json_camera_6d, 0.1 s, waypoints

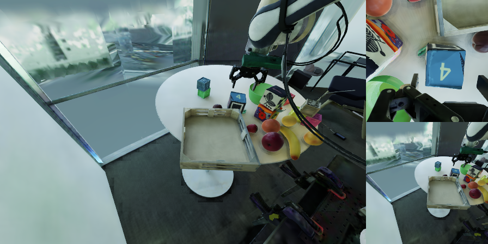R 290 -163 660, -1 70 71, -98 -14 13, 88. Camera 493, 0 -70 -72
{"arm": {"position": [0.290, -0.163, 0.660], "rotation": [-0.189, 0.699, -0.690, -0.982, -0.141, 0.126], "gripper": 0.088}}

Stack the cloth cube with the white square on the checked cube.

{"arm": {"position": [0.286, -0.163, 0.664], "rotation": [-0.216, 0.697, -0.684, -0.976, -0.158, 0.148], "gripper": 0.088}}
